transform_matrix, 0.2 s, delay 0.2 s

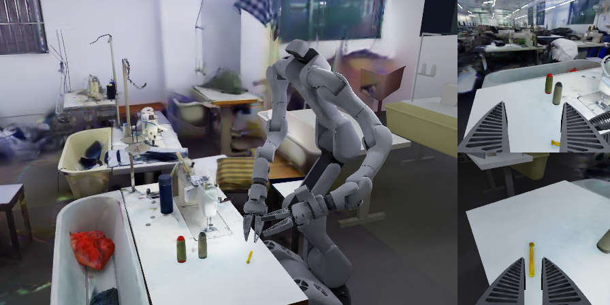R 386 338 68, 40 61 -68, 84 -55 0, 29. L 392 483 213, 87 -31 -38, -33 -94 0, 97. Camera 970 1690 992, -32 -88 -34, -94 34 0
right matrix: 0.378 0.836 0.398 0.386 0.571 -0.549 0.610 0.338 0.729 -0.003 -0.685 0.068; gripper: 0.029
left matrix: 0.356 -0.334 0.873 0.392 -0.131 -0.942 -0.308 0.483 0.925 -0.005 -0.379 0.213; gripper: 0.097

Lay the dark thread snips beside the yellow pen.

right matrix: 0.377 0.839 0.393 0.379 0.577 -0.545 0.609 0.334 0.725 -0.003 -0.689 0.074; gripper: 0.030
left matrix: 0.356 -0.335 0.873 0.392 -0.131 -0.942 -0.308 0.484 0.925 -0.005 -0.379 0.213
